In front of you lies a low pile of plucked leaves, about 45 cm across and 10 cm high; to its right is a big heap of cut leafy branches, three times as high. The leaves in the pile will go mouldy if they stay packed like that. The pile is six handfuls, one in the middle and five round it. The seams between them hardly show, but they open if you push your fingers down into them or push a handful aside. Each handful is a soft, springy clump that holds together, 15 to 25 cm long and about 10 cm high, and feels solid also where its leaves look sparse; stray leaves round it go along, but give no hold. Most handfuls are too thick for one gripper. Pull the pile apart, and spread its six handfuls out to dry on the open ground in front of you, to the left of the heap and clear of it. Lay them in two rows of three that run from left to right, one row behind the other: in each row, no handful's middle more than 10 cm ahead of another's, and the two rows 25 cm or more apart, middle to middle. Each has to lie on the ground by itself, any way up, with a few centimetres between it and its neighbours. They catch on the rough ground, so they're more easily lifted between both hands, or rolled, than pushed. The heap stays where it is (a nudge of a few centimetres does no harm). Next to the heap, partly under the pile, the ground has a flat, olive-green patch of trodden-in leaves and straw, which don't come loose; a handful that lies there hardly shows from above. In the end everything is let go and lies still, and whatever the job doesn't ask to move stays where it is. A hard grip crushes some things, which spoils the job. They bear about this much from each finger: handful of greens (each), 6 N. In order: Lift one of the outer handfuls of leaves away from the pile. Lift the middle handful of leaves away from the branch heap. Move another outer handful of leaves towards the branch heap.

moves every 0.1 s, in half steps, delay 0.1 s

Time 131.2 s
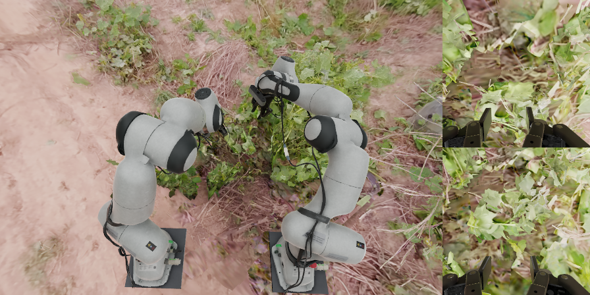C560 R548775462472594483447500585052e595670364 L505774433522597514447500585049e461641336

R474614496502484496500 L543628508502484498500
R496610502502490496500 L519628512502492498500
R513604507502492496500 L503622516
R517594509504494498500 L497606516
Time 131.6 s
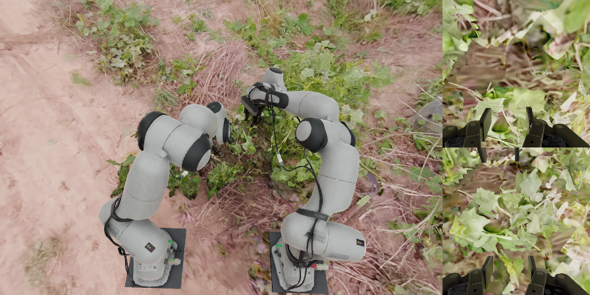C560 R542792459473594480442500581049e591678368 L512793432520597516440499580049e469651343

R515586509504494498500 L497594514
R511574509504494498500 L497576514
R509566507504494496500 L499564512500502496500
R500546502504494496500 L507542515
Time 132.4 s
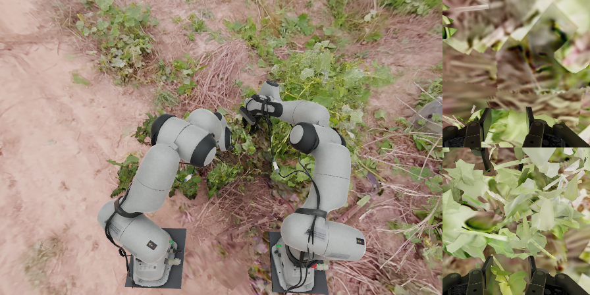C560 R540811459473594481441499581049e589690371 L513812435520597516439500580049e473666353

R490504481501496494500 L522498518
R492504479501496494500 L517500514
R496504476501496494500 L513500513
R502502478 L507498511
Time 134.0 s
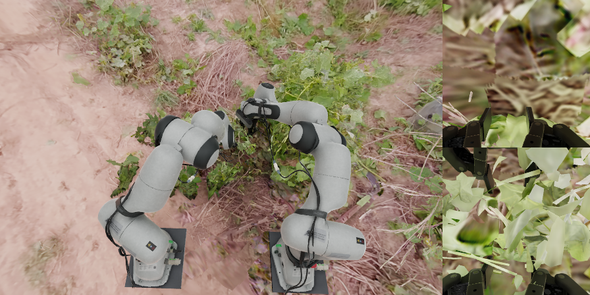C560 R538811456476595481439500579049e588687370 L517812439521596517439500579049e475668353

hold
hold
hold
hold
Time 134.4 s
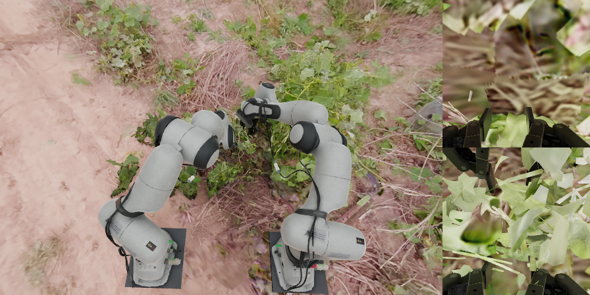C560 R538811456476595481439500579049e589687370 L518812439521596517439500579049e475668353

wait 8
L500498500
R496500500 L502496502
L504490504
R496500498 L509486507
R496500498 L511482509
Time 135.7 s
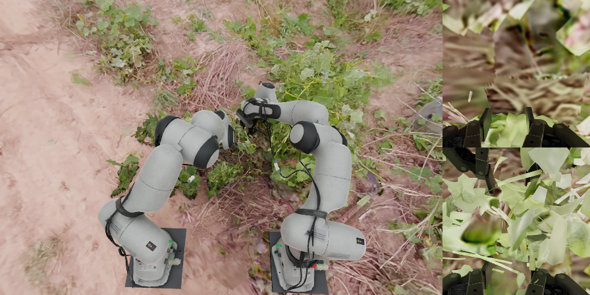C560 R538811456476595481439500579049e589687370 L518812439521596517439499579049e475668353

R494498499 L513480509
R494498497 L513482509
R494498497 L513482507
R494498497 L512484505
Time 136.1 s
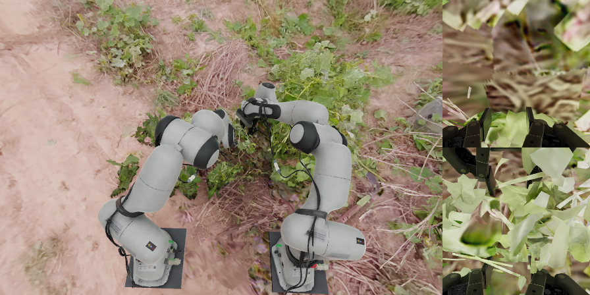C560 R538811456476595481439500579049e589687370 L518811440521596517440500580049e475668353

R494498497 L511484505
R494498497 L511484505
R494498497 L509486505
R494498497 L508486503
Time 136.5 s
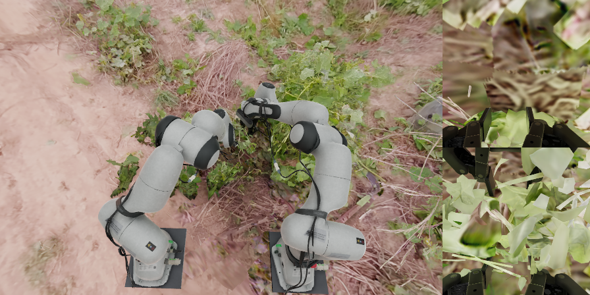C560 R538811456476595481439500579049e589687370 L519811440521596516440500580049e475668353

R494498497 L506488503
R496498496 L504494502
R496500496
R496500496
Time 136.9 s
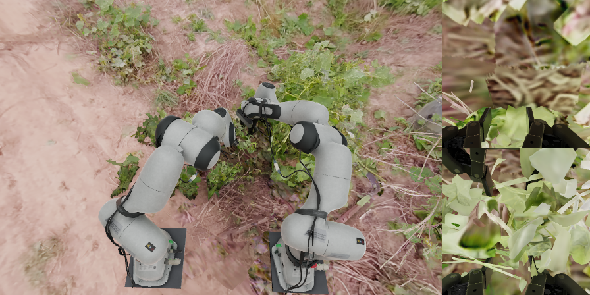C560 R538811456475595482439500579049e589687370 L519809440521596516439500580049e476667352

R496500496
R496494496 L502496502
R498488496498502500500 L502490502
R500478496 L504480504500502500500
R502470498 L506472503
R508464497498506500500 L513468507500506500500
R516462495496510500500 L517466507500508500500
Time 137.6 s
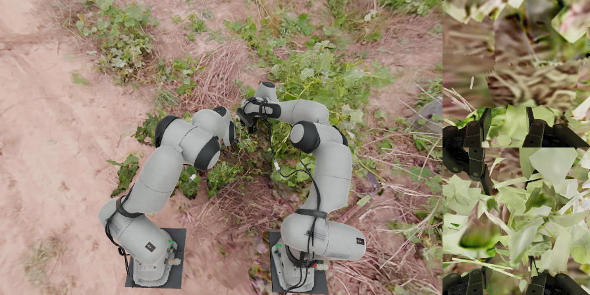C560 R538809457476595482439499579049e589686370 L520807441522596516440500580049e476666352

R528468495496516502500 L525474512500514500500
R536474497496520502500 L532484517500518502500
R542484500496524502500 L534494523500522502500
R544490502496526502500 L537502529500526502500
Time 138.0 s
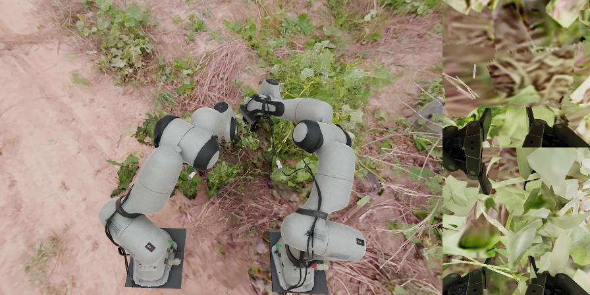C560 R542805458475595483444500583049e591683369 L523802443523596515444500583049e475665351

R534500503498522502500 L528518526500522502500
R524508504500516502500 L520532522500518502500
R512514503500512500500 L510542517502512502500
R504518502500510500500 L505546516502510500500
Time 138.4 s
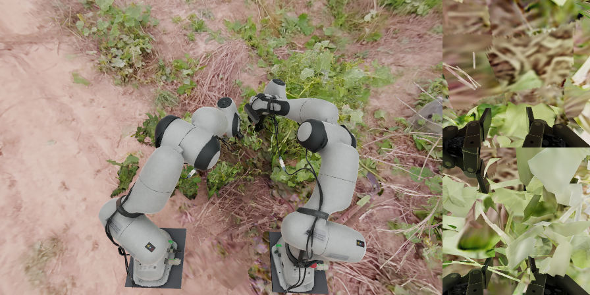C560 R547805459473595484450500587049e594682368 L527800445524596513450501587049e476666352

R500518502500508500500 L501542512502508500500
R498518502500506502500 L503534514502508500500
R501516506500506502500 L499528510502506500500
R505514508 L493528507
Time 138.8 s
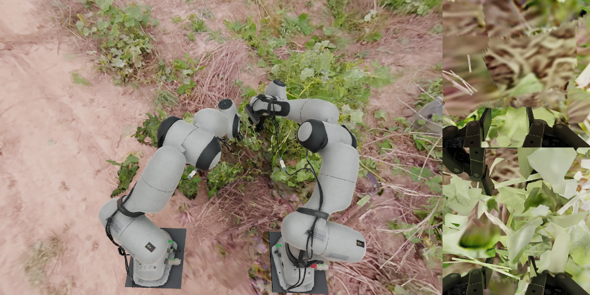C560 R549806459473595485452500588049e594682368 L528804446523597512452501588049e476670353

R511512511 L482530500
R518508516 L473534494
R528504524 L459534486
R539498531 L448536477
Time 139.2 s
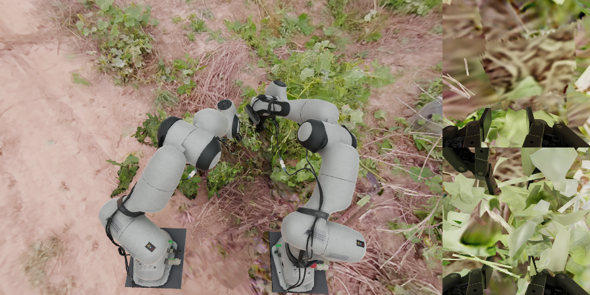C560 R549807458473595485453501588049e595683368 L526806446523597512453500588049e476671354

R549490536 L436530464
R558486539 L430522454
R545492534 L446512457
R533500527 L464500461
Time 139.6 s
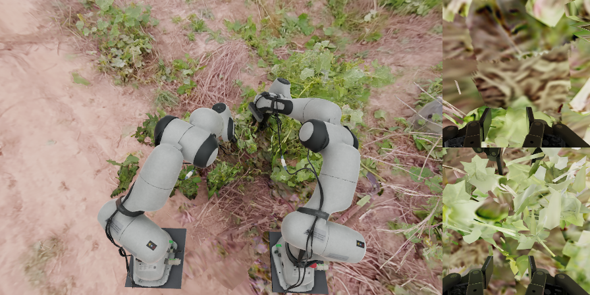C560 R554804461473595485454501589049e596683368 L519810445522597513453499588049e473671355

R518508518 L481494468
R511512515 L491492471
R509512515 L494496474
R511510515 L492500475
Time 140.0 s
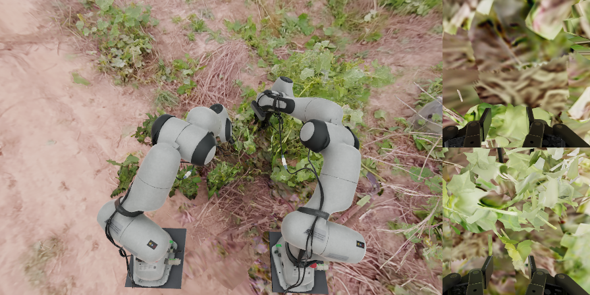C560 R556803462472595485454500589049e597683368 L517810443522597513453499588049e472669355

R509508511 L488502479
R505504508 L489502485
R502504502 L491500493
hold
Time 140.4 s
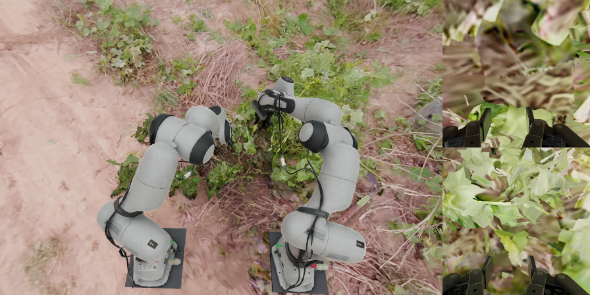C560 R557804464471595486454500589049e597685369 L516810441524596512454500589049e471667355

hold
L504500502
L504502502
L502502502
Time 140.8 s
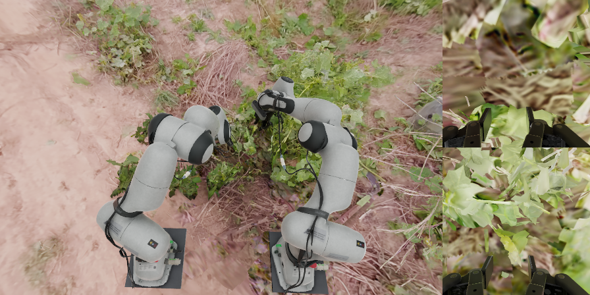C560 R557805464472595486454500589049e596685369 L515810440524596512454500589049e470666355

L502502502
L502502502
L502502502
L502502502
L502502502
L502502502
L502502502
L502502502
L500502502
L500502504
L500502504
L498502504
R496482498 L492490499
R494468497 L484478495
R487436491 L471454487
R481408486 L460428478
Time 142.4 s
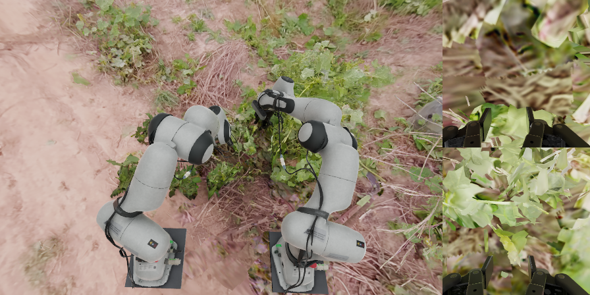C560 R557804465472595486454499589049e596684369 L515809440524596513454500589049e470665355

R478386480 L453388466
R482374476 L448356457
R487372471 L449334450
R493376468 L449326444
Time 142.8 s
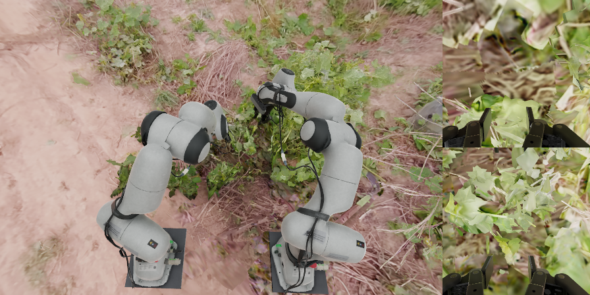C560 R554792465471595487453498588049e595678367 L511799441524596514453499588049e467659351

R502376452496514496500 L434330432497514506500
R508374435496524496500 L418338419495524514500
R521372402495546492512 L388352400496544524512
R532368371497564488512 L367362386497560532512
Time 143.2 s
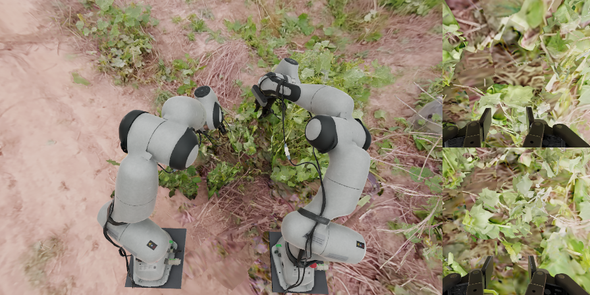C560 R553774463471595488457499590049e595666362 L505774437524596513458498591049e460642339

R544368347499576486521 L354370375499572538520
R551370331498582482510 L348374371500580540510
R558374322498584480517 L349376369500582540517
R560378324498586478509 L350376371499584538510
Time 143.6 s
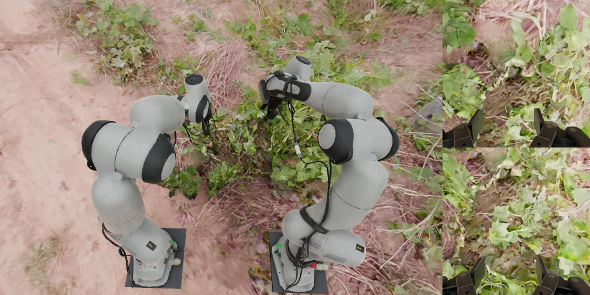C560 R557753446471595496494502600070e594641340 L483752423508600506494495600069e446629320

R565382329500588478517 L348376375502586540517
R569382335502590478510 L347376381504588540510
R578388344507594485511 L349384391511592535511
R585390350511596491500 L354390399517594529500
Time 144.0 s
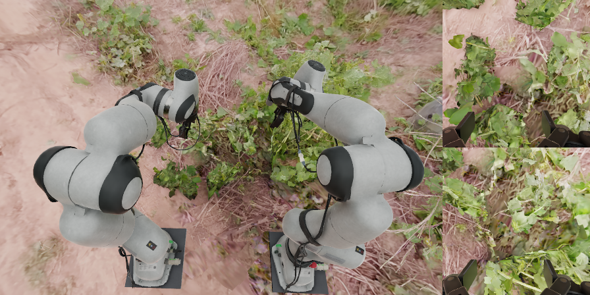C560 R563737426477597503532504595087e584626314 L465737409493600504532498595086e433623302

R593396353516598499500 L361398404522598522500
R597400357520600502500 L363404408526598518500
R600404360522600504500 L369408410528600516500
R600408364522600504500 L374412413530600515500
